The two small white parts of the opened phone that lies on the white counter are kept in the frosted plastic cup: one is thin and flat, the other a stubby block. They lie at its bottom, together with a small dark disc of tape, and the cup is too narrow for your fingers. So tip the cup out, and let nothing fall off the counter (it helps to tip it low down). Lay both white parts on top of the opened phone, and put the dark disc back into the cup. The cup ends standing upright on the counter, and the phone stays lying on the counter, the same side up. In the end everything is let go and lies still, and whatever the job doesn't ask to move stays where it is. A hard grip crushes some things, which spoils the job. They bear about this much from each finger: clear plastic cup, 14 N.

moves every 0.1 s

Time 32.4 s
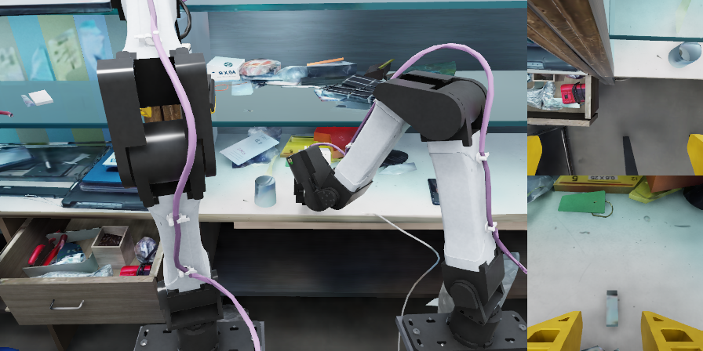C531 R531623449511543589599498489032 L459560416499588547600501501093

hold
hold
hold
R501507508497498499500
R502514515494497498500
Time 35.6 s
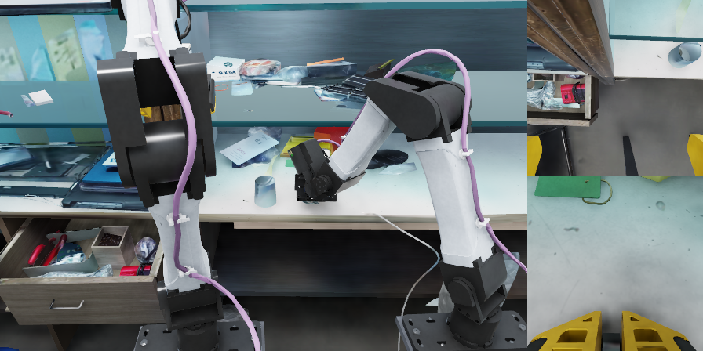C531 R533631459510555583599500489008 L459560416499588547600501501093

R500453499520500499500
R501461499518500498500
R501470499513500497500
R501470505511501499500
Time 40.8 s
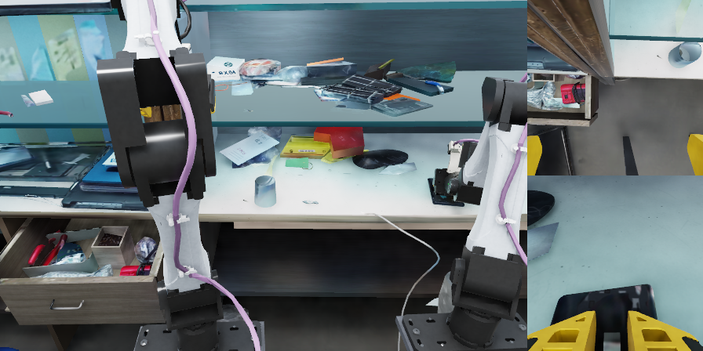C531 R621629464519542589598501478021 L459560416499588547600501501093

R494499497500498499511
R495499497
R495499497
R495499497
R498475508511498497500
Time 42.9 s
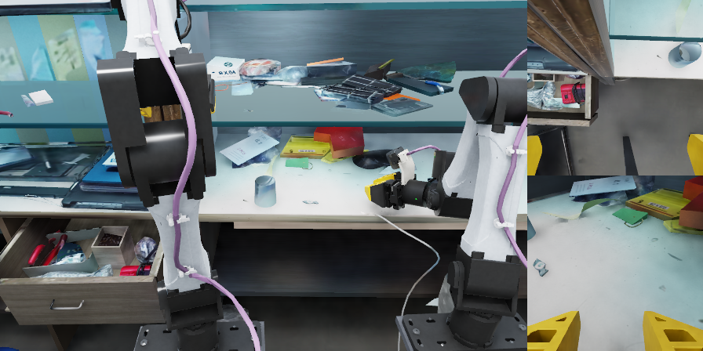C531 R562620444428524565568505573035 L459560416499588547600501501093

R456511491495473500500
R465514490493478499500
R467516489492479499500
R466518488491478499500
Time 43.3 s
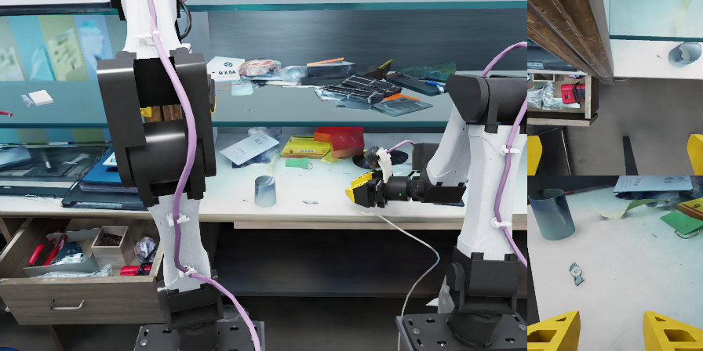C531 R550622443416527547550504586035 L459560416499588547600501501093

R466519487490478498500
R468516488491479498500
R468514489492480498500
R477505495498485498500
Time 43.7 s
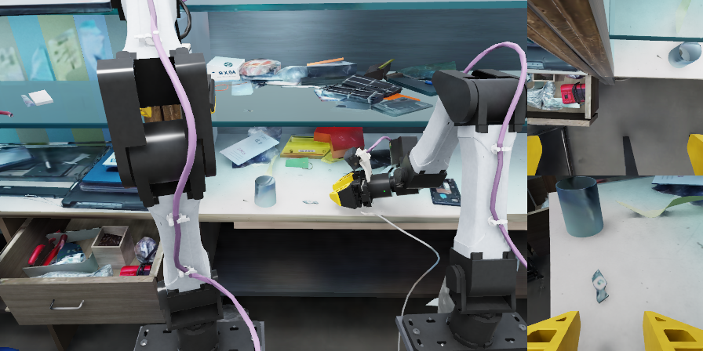C531 R541624443411532532535504594035 L459560416499588547600501501093

R486497501503491499500
R495497501502495500500
R498498501500497501500
R498498501499497501500
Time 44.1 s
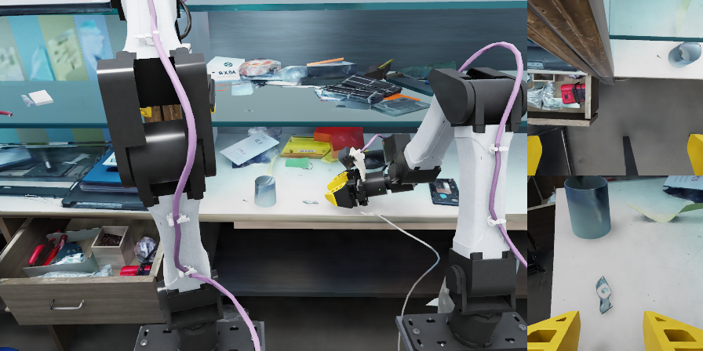C531 R538624443410534528529500596035 L459560416499588547600501501093

R498498501499498502500
R498498501499498502500
R498498500498498502500
R498498500498498502500
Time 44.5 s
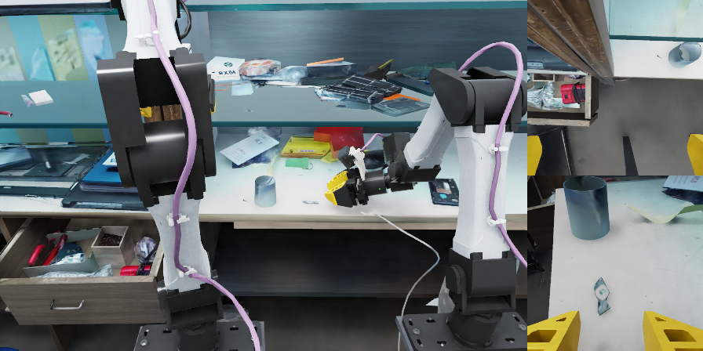C531 R538623444410534527529499596035 L459560416499588547600501501093

R498499499498498502500
R499501497498498502500
R499503497
R500503498
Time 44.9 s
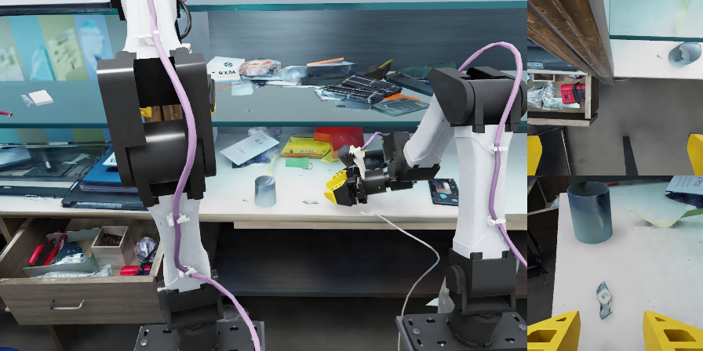C531 R537623443409533525527501596035 L459560416499588547600501501093

R500502500
hold
hold
hold
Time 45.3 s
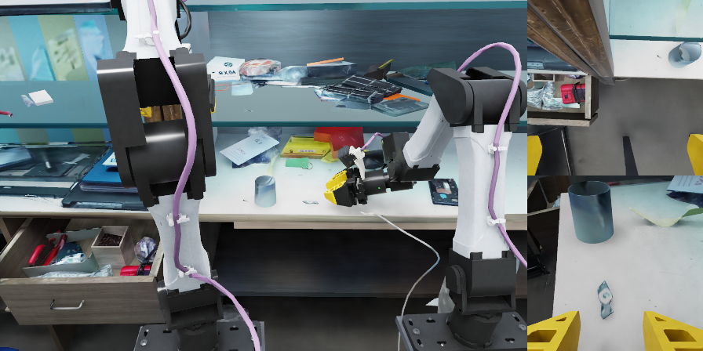C531 R537623443409533525527502596035 L459560416499588547600501501093

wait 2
R493505506501503497500
R486509512502505494500
R479513513501505492500
R478515513500505491500
R488520509498505489500
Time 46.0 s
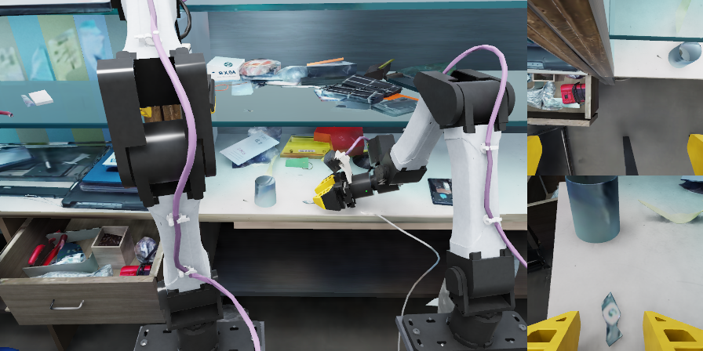C531 R530627443411538523525501597035 L459560416499588547600501501093

R498526504496504487500
R503527503496504487500
R504526503497504487500
R501513504500503492500
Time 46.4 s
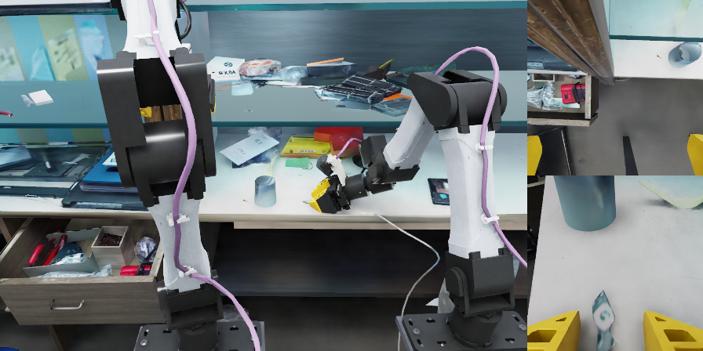C531 R529631445414545524526500597035 L459560416499588547600501501093

R501507503500503496500
R502508499498502497500
R502510497497502497500
R502510497497502497495
R502510497497502497495
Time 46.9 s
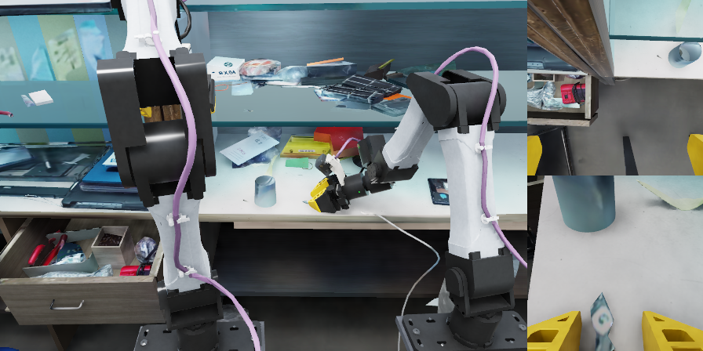C531 R528631445414545524526499597032 L459560416499588547600501501093

R502510498497502497494
R502510498497502497494
R502510498498502497494
R503510498498502497494
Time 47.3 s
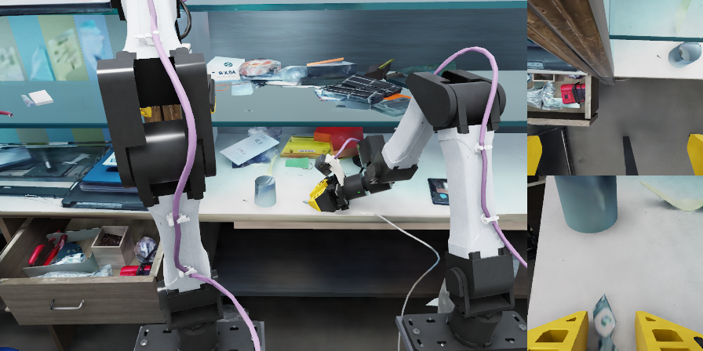C531 R528631445414545523525499597025 L459560416499588547600501501093

R503510499498502497494
R503509499498502497494
R503509499498502497494
R504509499498502497494
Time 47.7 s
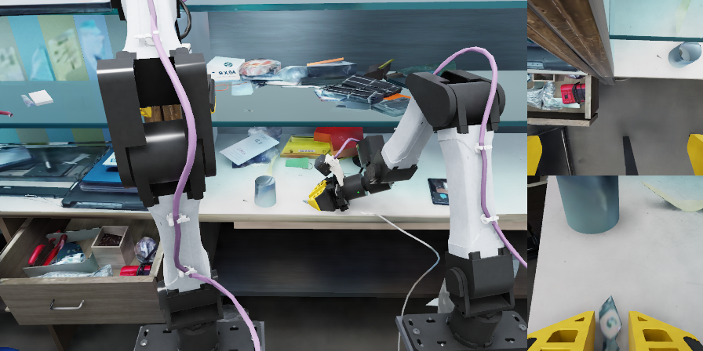C531 R528631444413544523525500597015 L459560416499588547600501501093

R504509499498502497494
R504509499498502497495
R504508499498502497495
R504508499498502497495
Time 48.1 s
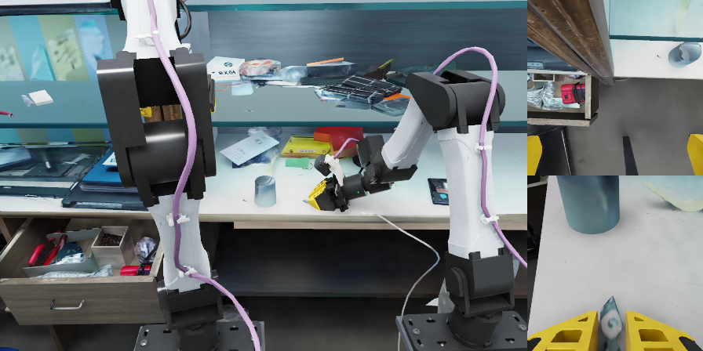C531 R528631444413544522525500597013 L459560416499588547600501501093

R504508500498502497495
R504483502503503506507
R505457505508503514500
R503463501505502515500
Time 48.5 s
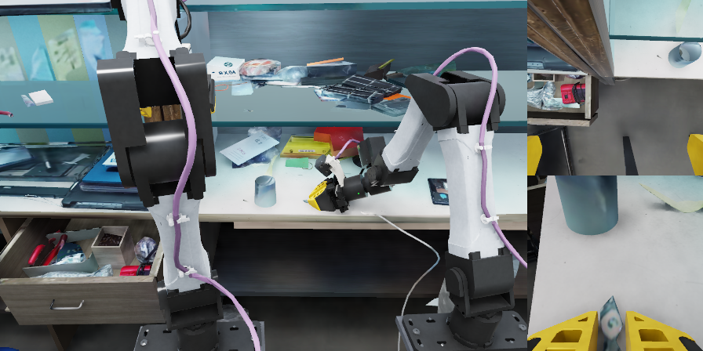C531 R528631444413543525527500596013 L459560416499588547600501501093

R501468499502500513500
R499468501504498511500
R498469502506497509500
R498470502507497509500
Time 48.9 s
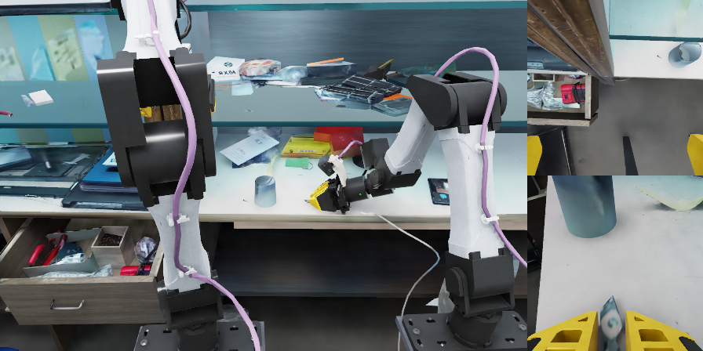C531 R528630444412540525530505595013 L459560416499588547600501501093

R498470501507497508500
R498471501507496508500
R498471501507496508500
R498472502507497507500
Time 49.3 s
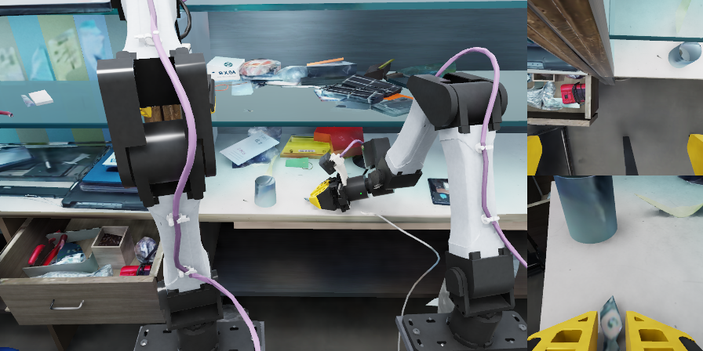C531 R528628444411537525529505596013 L459560416499588547600501501093

R499476502507497505500
R498483501505498503500
R499492500503499502500
hold
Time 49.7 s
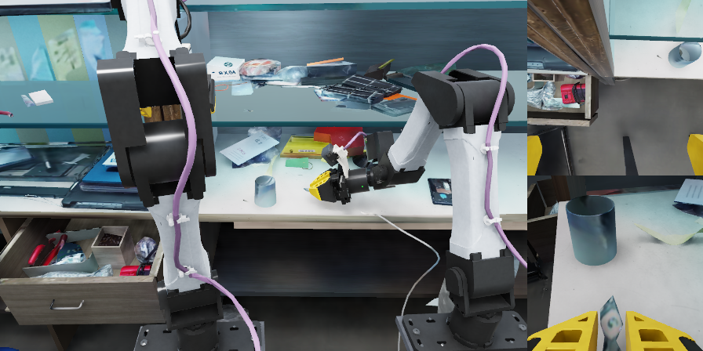C531 R528622444409532525527500596013 L459560416499588547600501501093

R500502499
R501503500
R501503500
R501503500
R501503500
R500503500
R500503500
R500502500
R500502501
R500502501
R500502501
R500502501
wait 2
R527492511503513500500
R553483521507526501500
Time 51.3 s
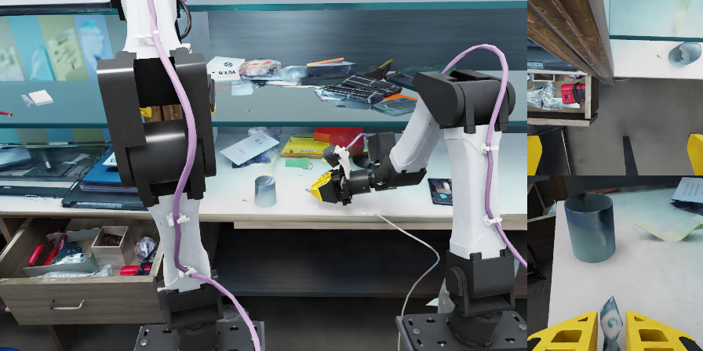C531 R529623444409532527528501596013 L459560416499588547600501501093

R572481520507533502500
R575475520508534502500
R570476516508532501500
R568481511506531501500
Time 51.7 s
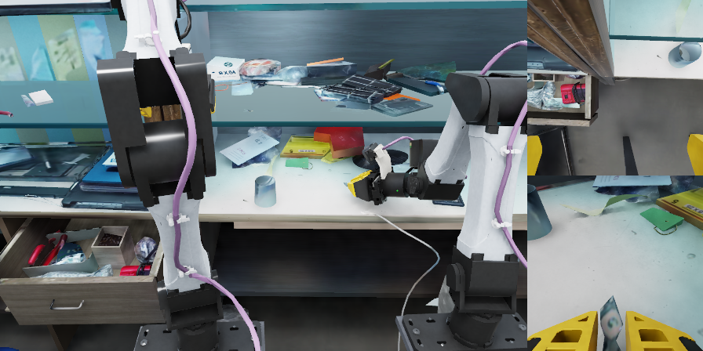C531 R553621448424531557560501580013 L459560416499588547600501501093

R570486508505531500500
R571488506505532500500
R572489505504532499500
R572489505504532499500
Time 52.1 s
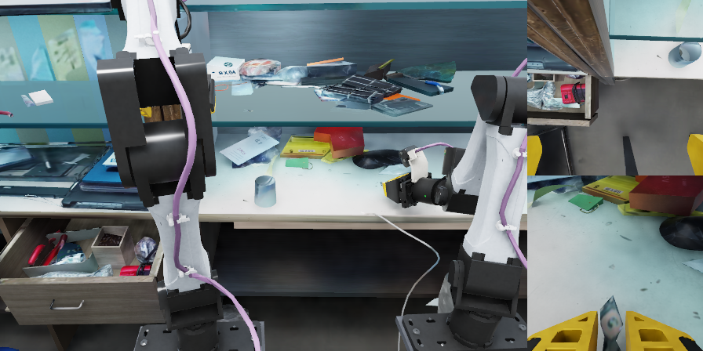C531 R578621448450531581585502552013 L459560416499588547600501501093

R570493504503531498500
R568498503502530498500
R564505501500529498500
R563510500498528498500
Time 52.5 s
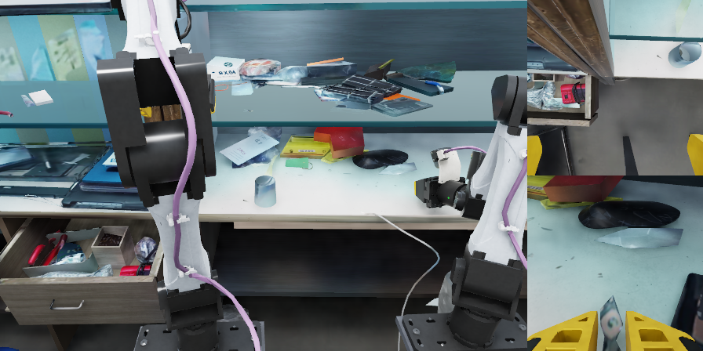C531 R599622448477532592597501524013 L459560416499588547600501501093

R561513502497527498500
R561514503497526498500
R540518505494516498500
R521520506492508497500
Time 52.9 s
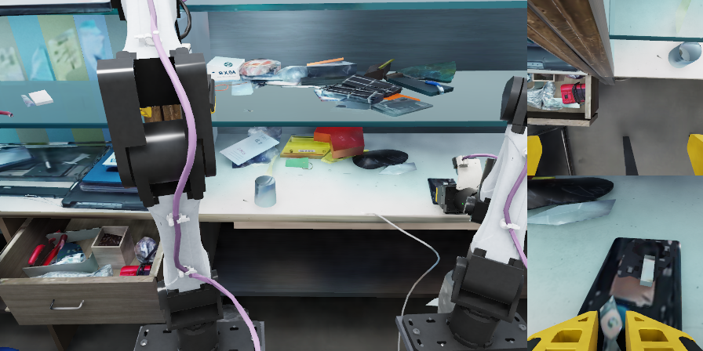C531 R614627447497538592600502502013 L459560416499588547600501501093

R507519508491502497500
R501522507490500498500
R500508506496499498500
R498494505502498498500
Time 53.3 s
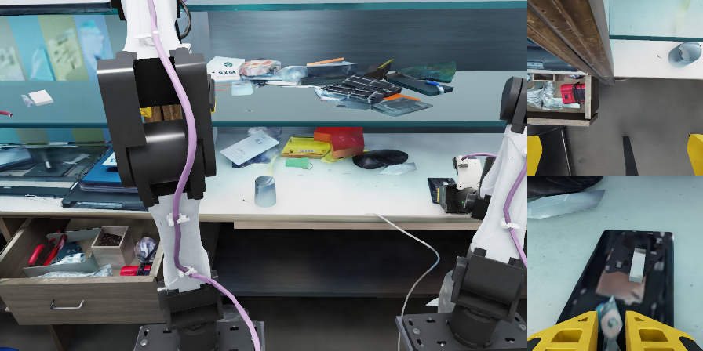C531 R615630448499542591600502500013 L459560416499588547600501501093

R497494502502498498519
R497495502502498498519
R497495502502498498511
R498495502502498498500
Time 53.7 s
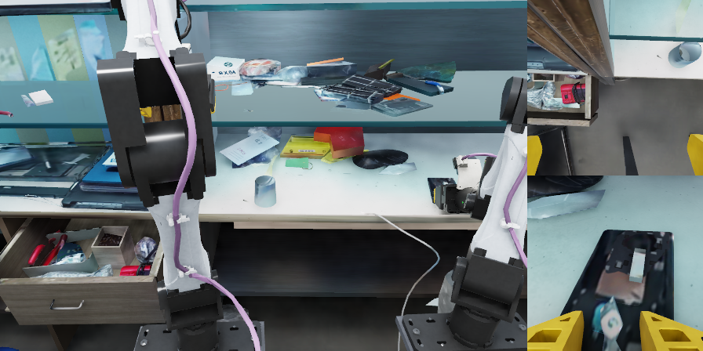C531 R615630448499542591600502500031 L459560416499588547600501501093

R497495502502498498500
R497494502502498498500
R497473512511498497500
R497452521521497497500
R497454506519497497500
R498463486515497499500
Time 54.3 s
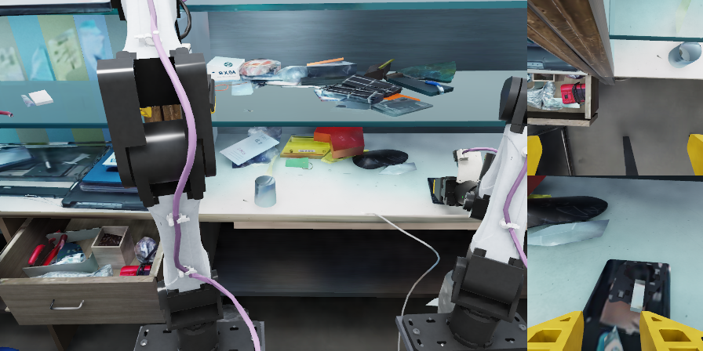C531 R614622450498531595600499503031 L459560416499588547600501501093

R497479464505498500540
R497490453499498501540
R497493458497498501540
R495498465496498501523
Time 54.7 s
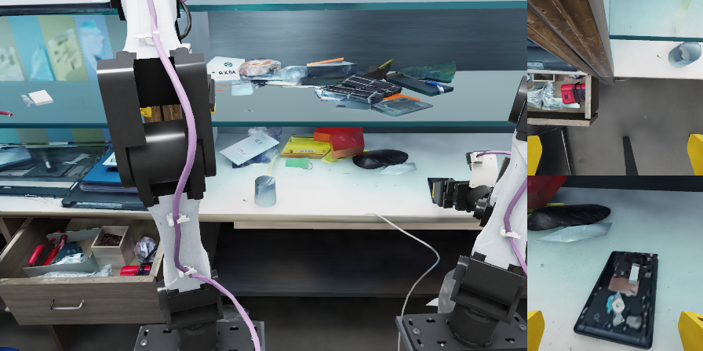C531 R614617437498529596600499502086 L459560416499588547600501501093

R494503470495497502513
R495504471495498503500
R499501479497499502500
R501497488499500501500
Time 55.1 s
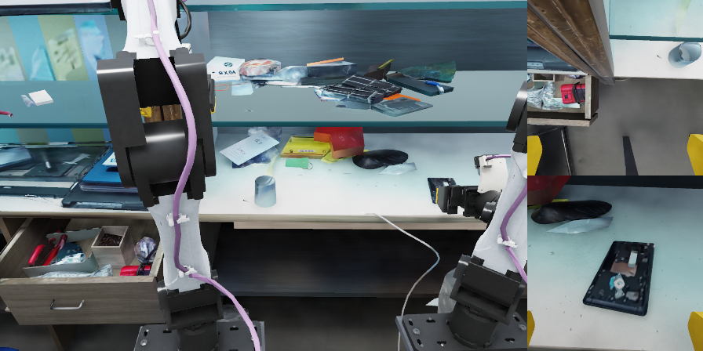C531 R614615429499530596600499502092 L459560416499588547600501501093

R500500495
R499503496
R499504497
R499504497
R499504497
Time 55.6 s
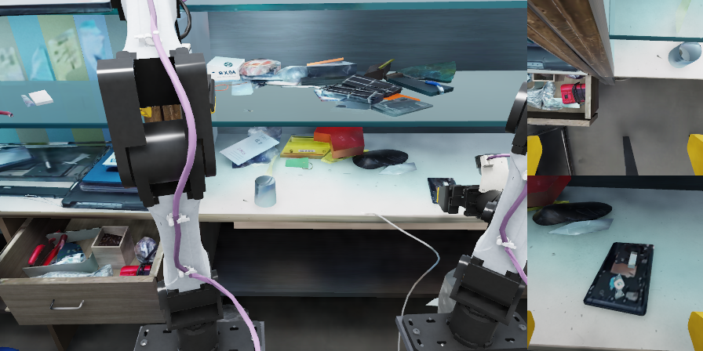C531 R614615429498529596600500502093 L459560416499588547600501501093

R500504497
R500503497
R500502498
hold
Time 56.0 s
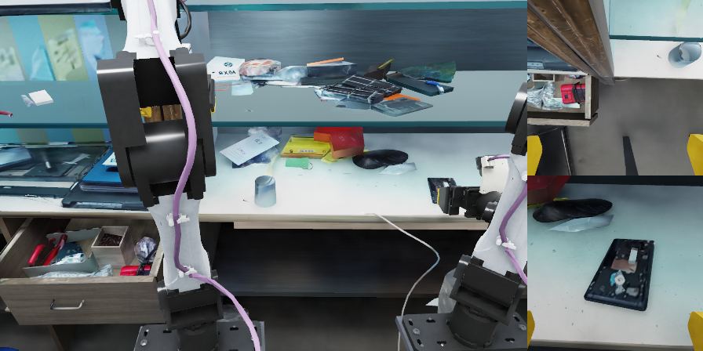C531 R614615428498531595600500502093 L459560416499588547600501501093

hold
hold
hold
hold
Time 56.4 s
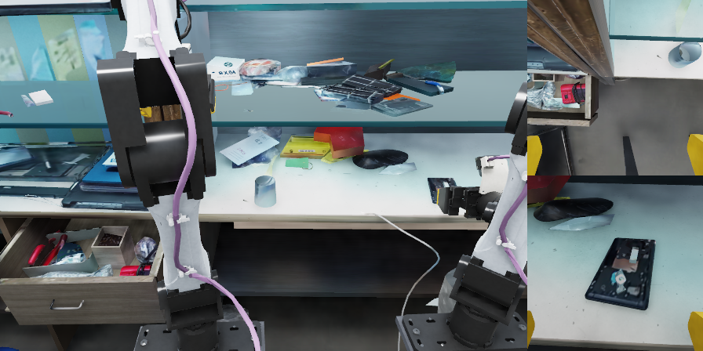C531 R614616428498531595600500502093 L459560416499588547600501501093

hold
hold
hold
hold
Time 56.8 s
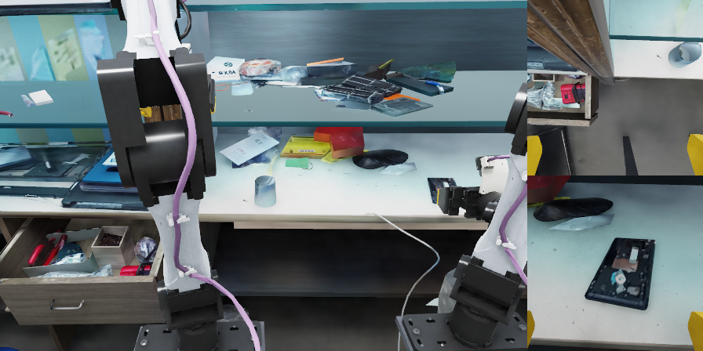C531 R614616428498531595600500502093 L459560416499588547600501501093

hold
hold
hold
hold
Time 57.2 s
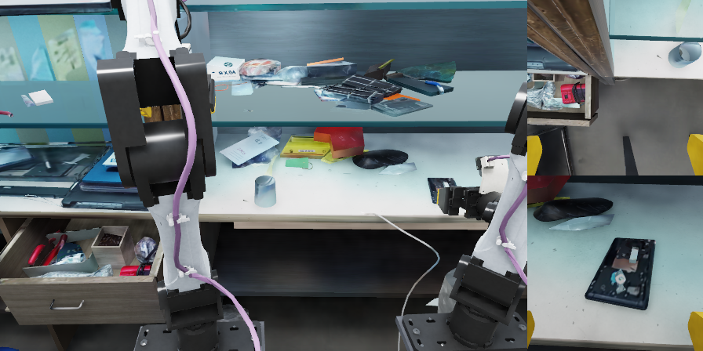C531 R614616428498531595600500502093 L459560416499588547600501501093

done
